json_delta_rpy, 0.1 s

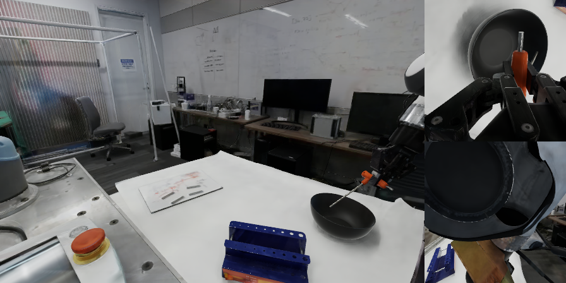R 414 -155 166, 26 36 -90, 52 73 44, 19. Camera 319 519 472, 72 -61 -32, -65 -76 -2

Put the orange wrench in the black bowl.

{"arm": {"position": {"x": 3.0, "y": 0.4, "z": -11.5}, "rotation": {"roll": 0.6, "pitch": -0.4, "yaw": 0.7}, "grip": 0.00}}
